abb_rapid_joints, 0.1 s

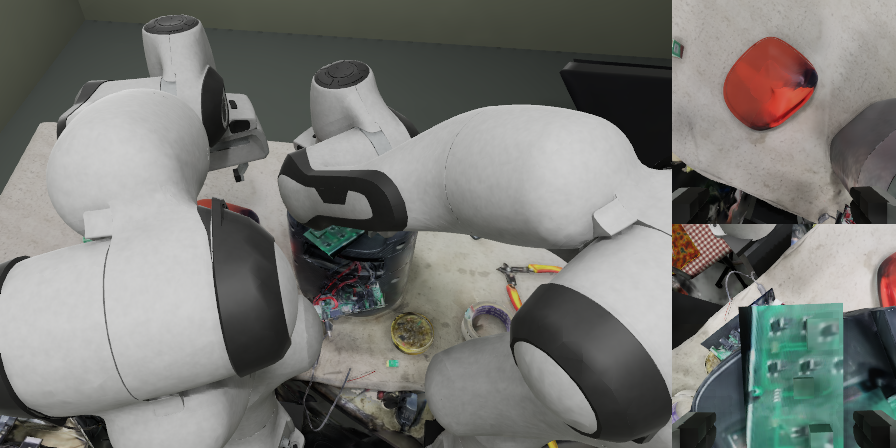R joints 19 -28 24 -155 8 130 -61, 285 54 277, 7 -5 -100, 63 77 0, 78. L joints 13 -40 5 -161 3 120 34, 304 288 303, -1 -1 -100, 44 -90 0, 78. Camera -315 5 971, 64 8 -77, 12 -99 0
T_ROB_R: MoveAbsJ [19.0,-28.2,23.8,-155.4,8.2,129.8,-60.6], vmax, fine, tool0;
T_ROB_R: g_MoveTo 78.0;
T_ROB_L: MoveAbsJ [13.4,-39.8,4.9,-160.7,3.1,120.4,34.3], vmax, fine, tool0;
T_ROB_L: g_MoveTo 78.0;

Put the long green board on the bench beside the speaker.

T_ROB_R: MoveAbsJ [19.2,-27.2,24.5,-154.8,8.2,130.1,-60.1], vmax, fine, tool0;
T_ROB_R: g_MoveTo 77.7;
